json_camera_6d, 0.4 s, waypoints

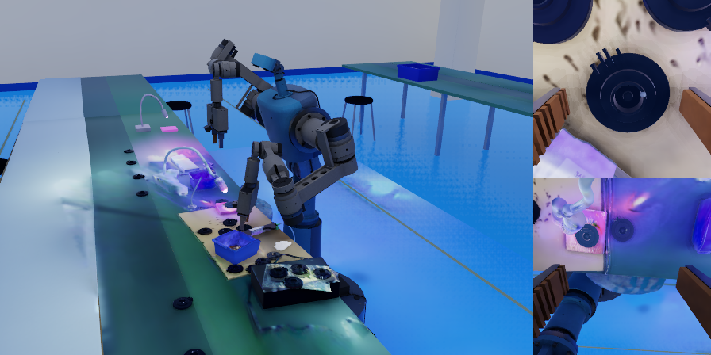R -197 -141 2024, -1 94 33, -42 -31 86, 64. L -83 168 1860, -15 92 37, 21 -33 92, 64. Base. Head 0 66. Camera 827, 0 -94 -34
{"right": {"position": [-0.197, -0.141, 2.024], "rotation": [-0.909, 0.134, -0.394, -0.416, -0.307, 0.856], "gripper": 0.064}, "left": {"position": [-0.083, 0.168, 1.860], "rotation": [-0.967, -0.213, 0.142, 0.208, -0.332, 0.920], "gripper": 0.064}, "base": [0.000, 0.000, 0.000], "head": [0.000, 1.151]}

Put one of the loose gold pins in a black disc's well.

{"right": {"position": [-0.197, -0.141, 2.023], "rotation": [-0.909, 0.133, -0.394, -0.416, -0.307, 0.856], "gripper": 0.062}, "left": {"position": [-0.084, 0.137, 1.837], "rotation": [-0.966, -0.217, 0.142, 0.210, -0.331, 0.920], "gripper": 0.013}, "base": [0.000, 0.000, 0.000], "head": [-0.001, 1.150]}
